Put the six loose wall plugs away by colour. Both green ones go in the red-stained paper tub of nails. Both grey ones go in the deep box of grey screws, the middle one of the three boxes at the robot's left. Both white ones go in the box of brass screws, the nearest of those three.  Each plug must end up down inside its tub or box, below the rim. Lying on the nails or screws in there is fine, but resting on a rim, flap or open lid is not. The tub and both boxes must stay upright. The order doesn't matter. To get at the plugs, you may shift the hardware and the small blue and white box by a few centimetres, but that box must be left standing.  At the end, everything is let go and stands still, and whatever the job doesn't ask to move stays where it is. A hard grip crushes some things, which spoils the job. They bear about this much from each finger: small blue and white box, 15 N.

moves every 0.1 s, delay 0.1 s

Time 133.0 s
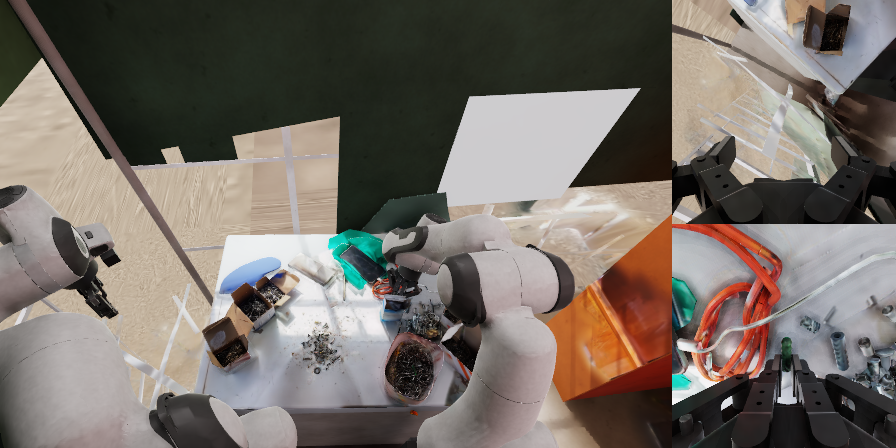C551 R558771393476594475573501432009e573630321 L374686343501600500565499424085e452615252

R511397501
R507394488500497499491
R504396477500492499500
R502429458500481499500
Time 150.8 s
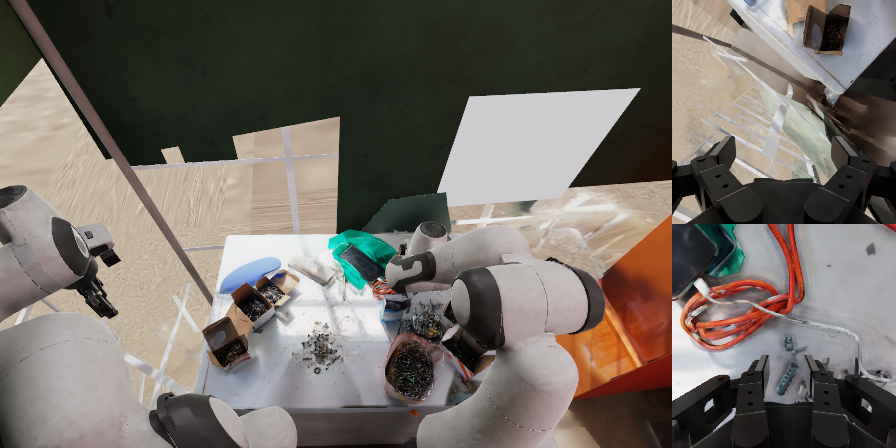C551 R567768393499600500600501503031e574624311 L374686343501600500565499424085e452615252

R501502507
R501501506
R501501506
R501502505
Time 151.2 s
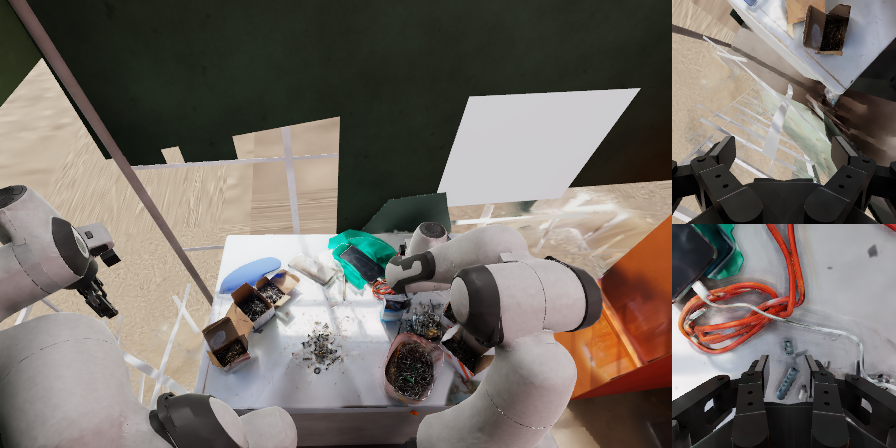C551 R567768394499600500600501503031e574624313 L374686343501600500565499424085e452615252

R501502504
R500502503
R500502501
hold
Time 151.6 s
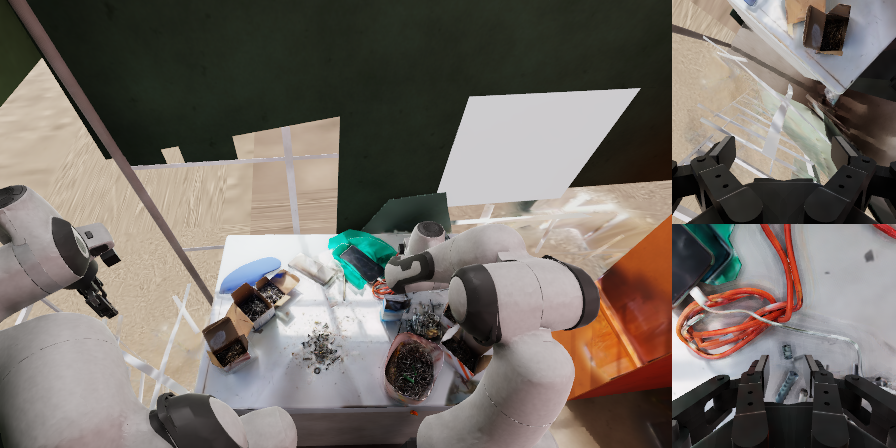C551 R567769395500600500600500502031e574625313 L374686343501600500565499424085e452615252

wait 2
R501499499
R500499499
R500499499
R500499499
hold
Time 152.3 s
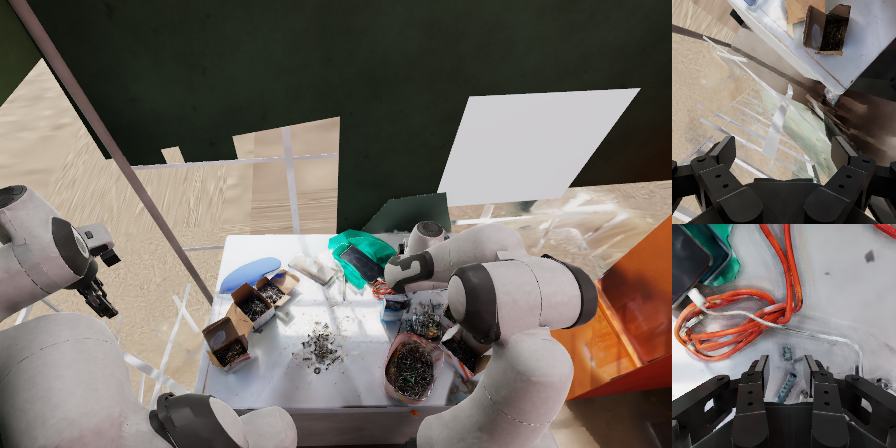C551 R567769395500600500600500502031e573625314 L374686343501600500565499424085e452615252

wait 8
R500503500500499501500
R501507501
R501507501
R501511501
R501514501501498501500
R501514502
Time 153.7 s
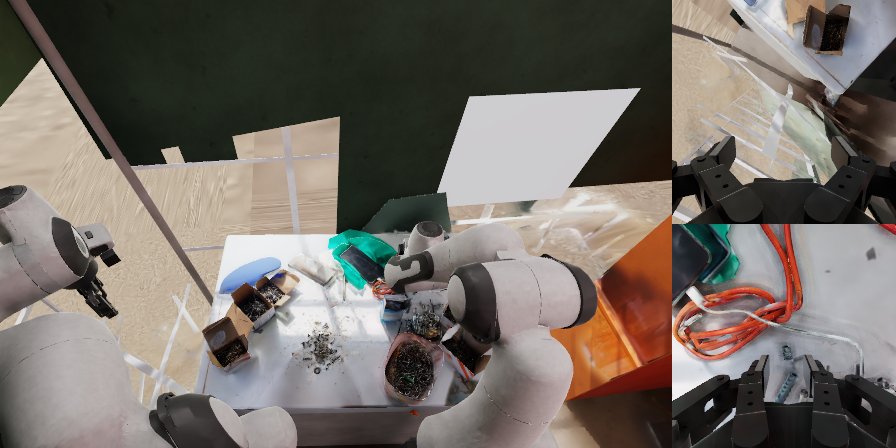C551 R567770395500600499600500502031e574625315 L374686343501600500565499424085e452615252

R502515503
R502516504
R502514505
R502514505
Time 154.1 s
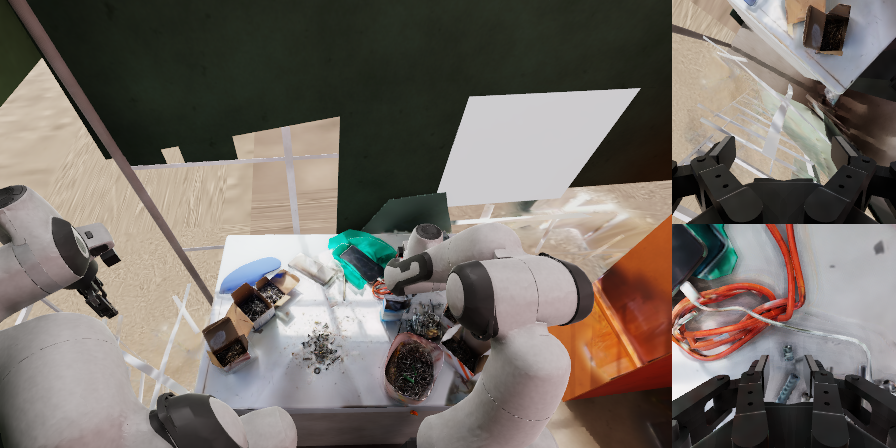C551 R567772394500600498600500503031e574626316 L374686343501600500565499424085e452615252

R503514505
R503514505
R503513504
R503511505
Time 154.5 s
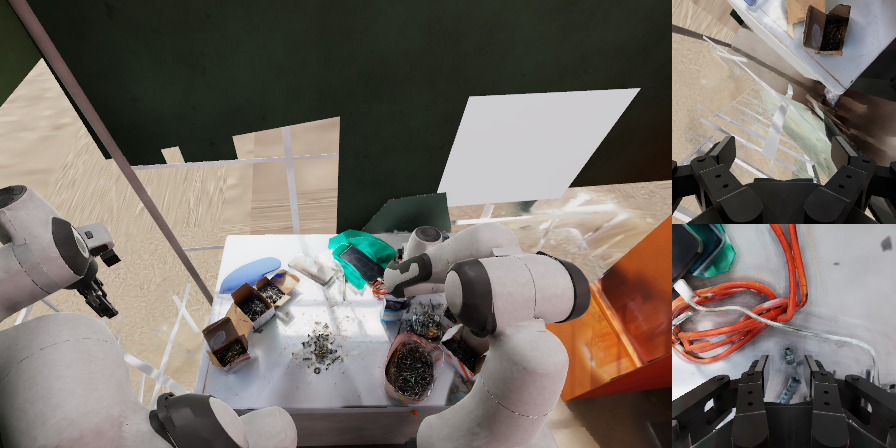C551 R567775394500600498600500503031e574627318 L374686343501600500565499424085e452615252

R503510505
R503508505
R502507505
R502506505
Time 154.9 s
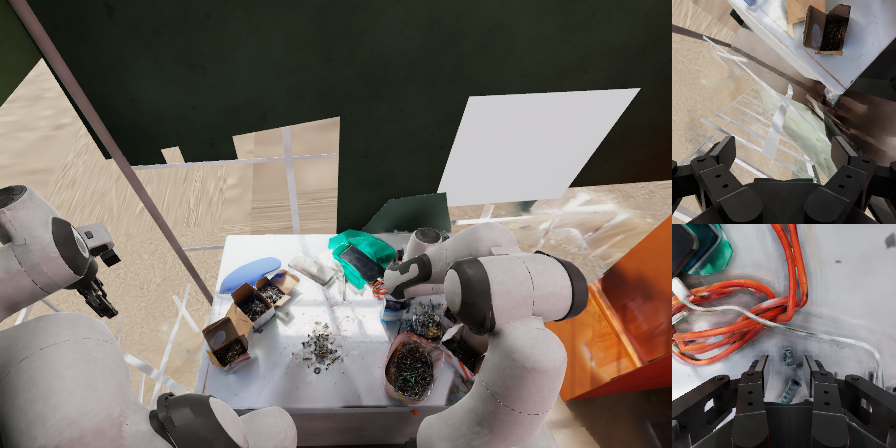C551 R567776394500600498600500503031e574628319 L374686343501600500565499424085e452615252

R502506505
R502505505
R502505505
R502505504
R502504503
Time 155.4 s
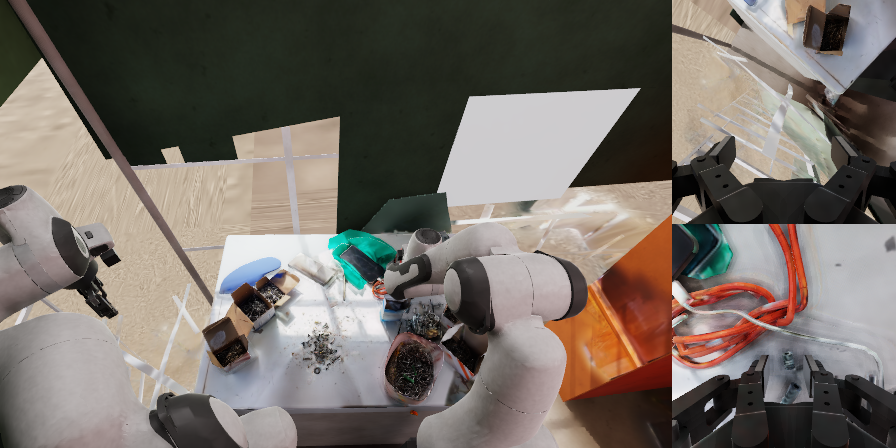C551 R567777395500600500600500503031e574628319 L374686343501600500565499424085e452615252

R502503502
hold
hold
hold
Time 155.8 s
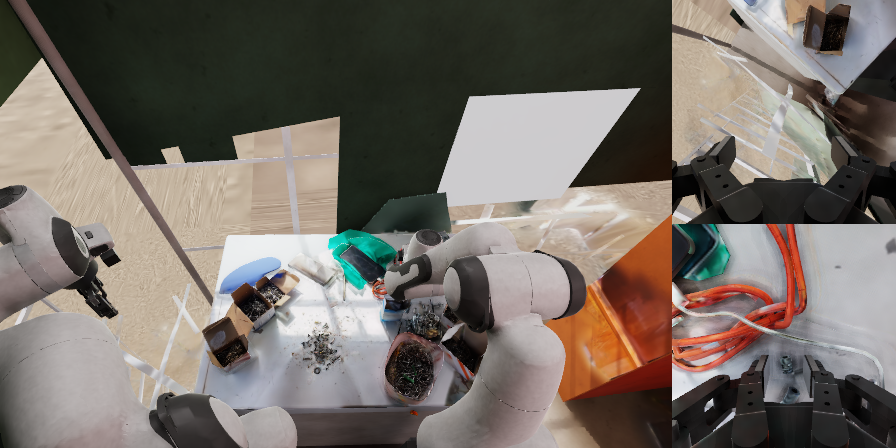C551 R567778395500600500600500504031e574629320 L374686343501600500565499424085e452615252

R500500501500500500469
R500500501500500500469
R499500501500500500473
R494501501500499500482
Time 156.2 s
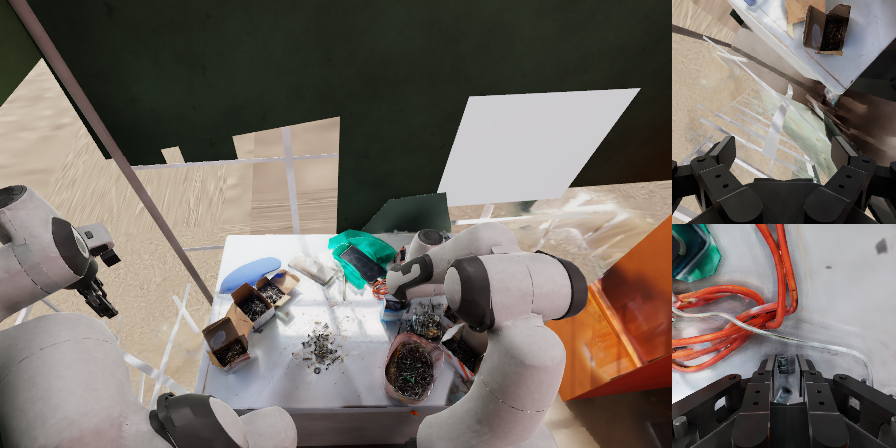C551 R569777395500600500600500503013e574629320 L374686343501600500565499424085e452615252

R492501500500499500491
R494501499499500500491
R496501498499500500491
R498501498
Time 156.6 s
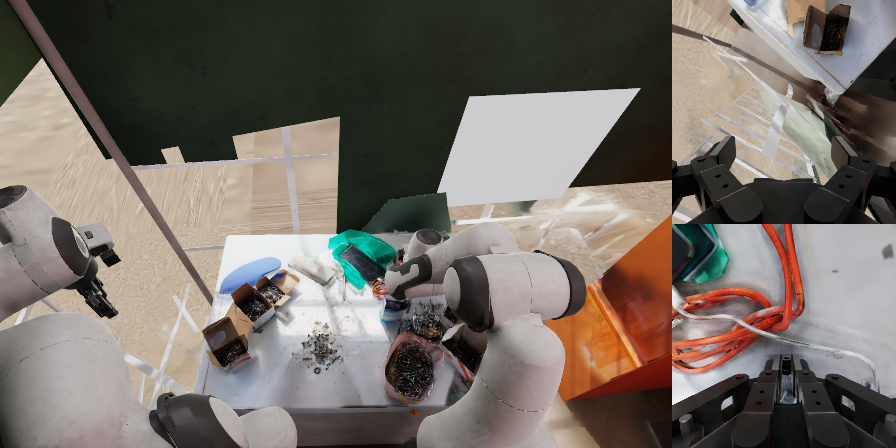C551 R568777396500600501600500505009e574629320 L374686343501600500565499424085e452615252

R499501498
R499501498
R499501498
R499501498
R499501498
R499501498
R499501498
R499492498
R500483498
R500463498
R501443499
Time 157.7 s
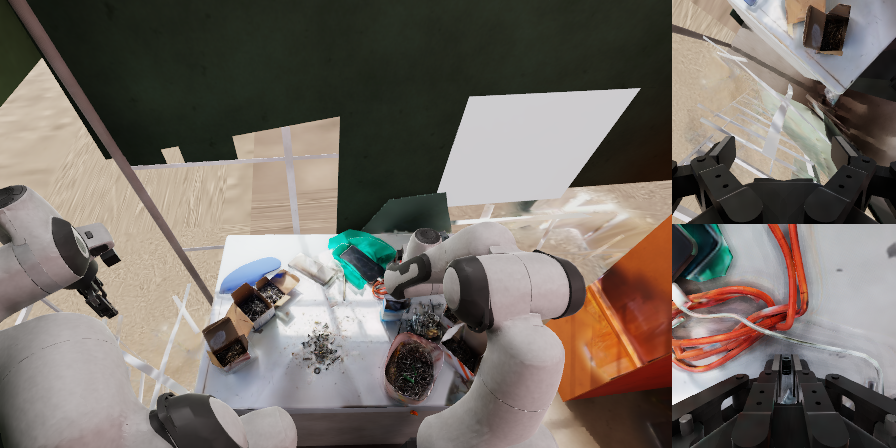C551 R567777395500600499600500505009e574628318 L374686343501600500565499424085e452615252

R489426501501503500491
R477417502502504501491
R453427502502505501491
R434440501502506501491
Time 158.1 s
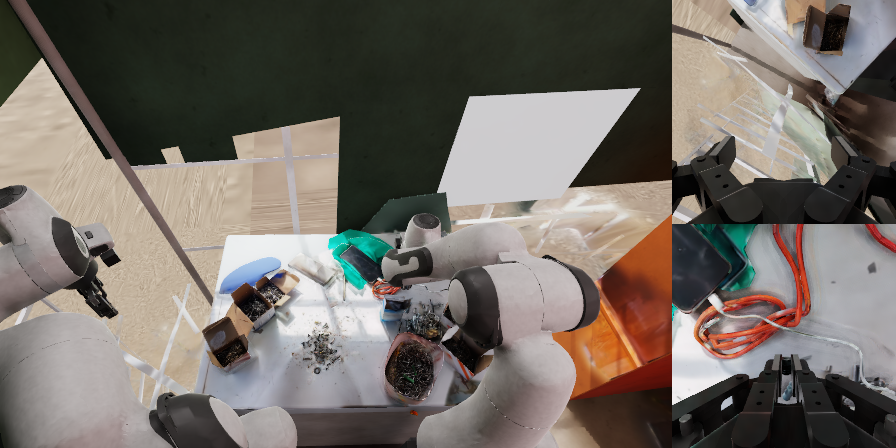C551 R563762397501600499600499504009e572624311 L374686343501600500565499424085e452615252

R419458498501507501491
R413470495501508501491
R414480492500508501491
R417485490500508501491
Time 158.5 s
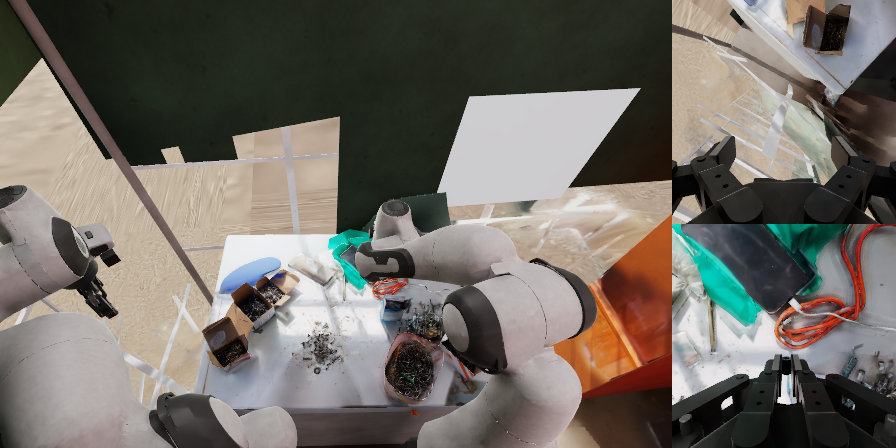C551 R535750396500600500600500498009e566621305 L374686343501600500565499424085e452615252

R419491489500508501491
R419495490500508500491
R419498490500507500491
R418500491500507499491
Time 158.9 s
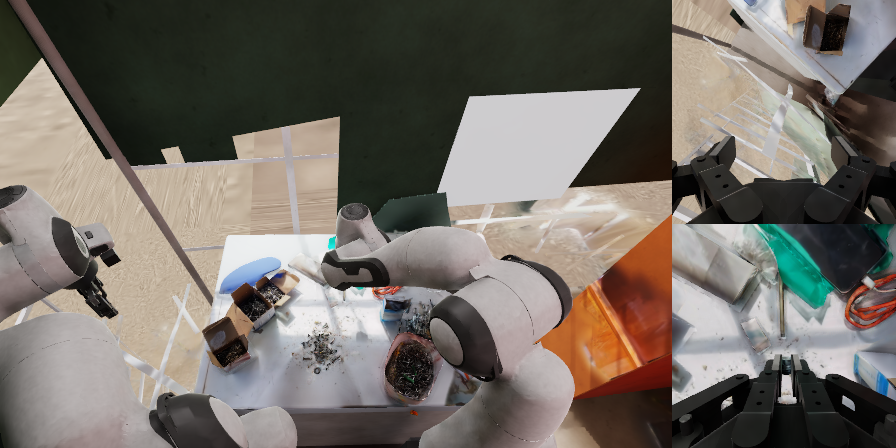C551 R511748391499600500600501492009e561622305 L374686343501600500565499424085e452615252

R417500493500507499491
R417500494501507499491
R416500495501507500491
R416500495501507500491
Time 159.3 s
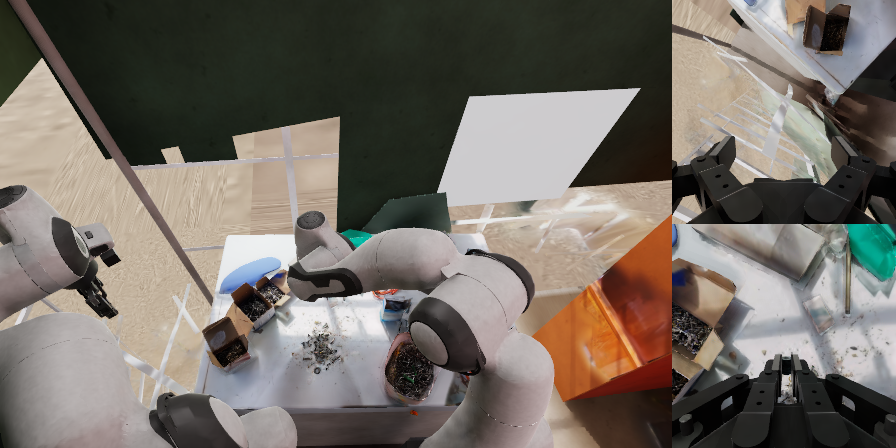C551 R485749385500600500599500486009e553626310 L374686343501600500565499424085e452615252

R417500495500507500491
R417499496500507499491
R424501499500507499491
R430503501501506499491
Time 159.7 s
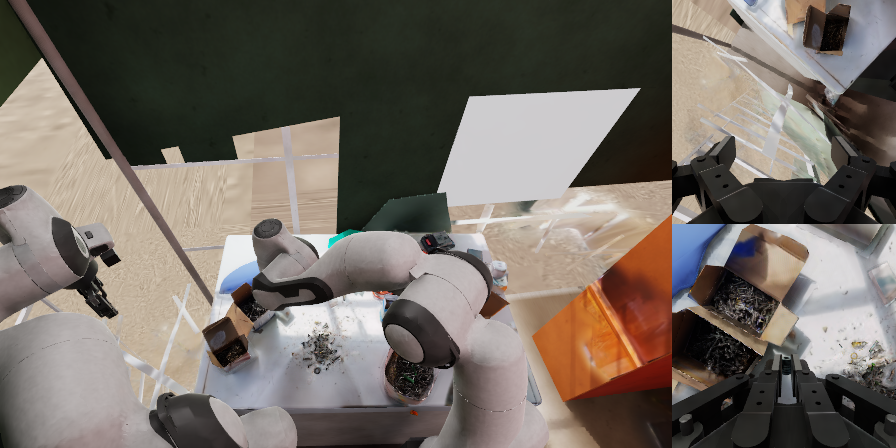C551 R460751380500600499598500480009e543632314 L374686343501600500565499424085e452615252

R445509504501505500491
R459515507501504500491
R476515510
R488512511
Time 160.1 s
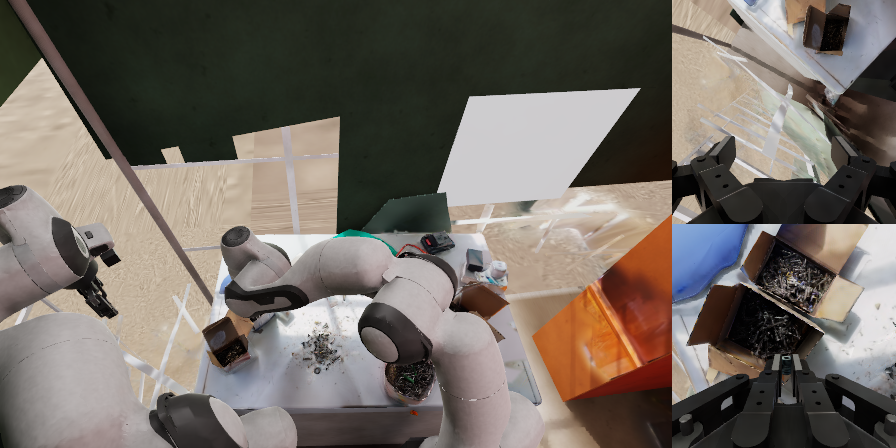C551 R443755377499600499597500476009e534640318 L374686343501600500565499424085e452615252

R496504512
R498496511
R499491510
R499489508
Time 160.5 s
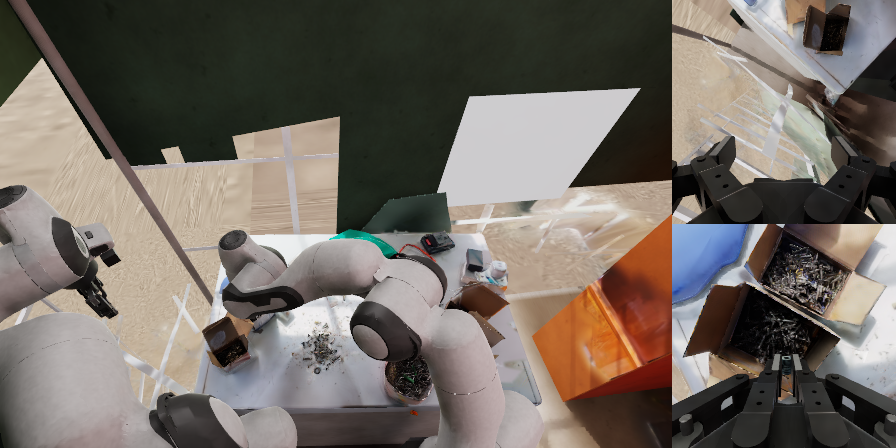C551 R441760378500600498597500475009e531645321 L374686343501600500565499424085e452615252

R500489507
R500490506
R501491505
R502493503
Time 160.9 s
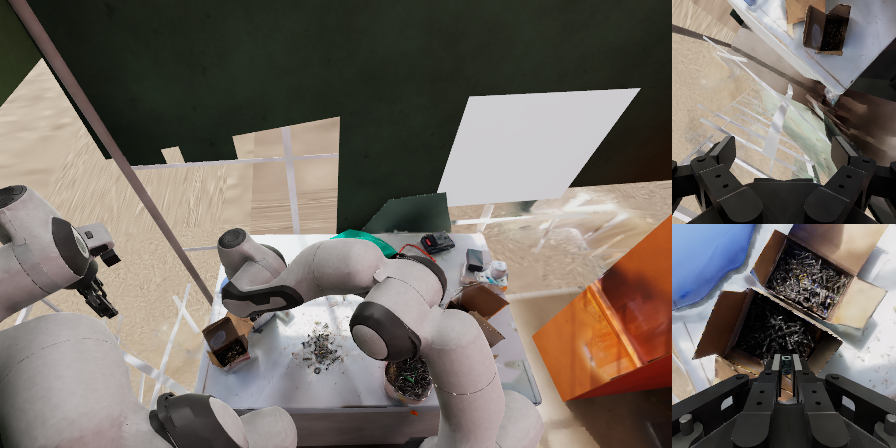C551 R440758379499600499597500475009e531645320 L374686343501600500565499424085e452615252

R503495501
R503497499
R503497498
R502498498
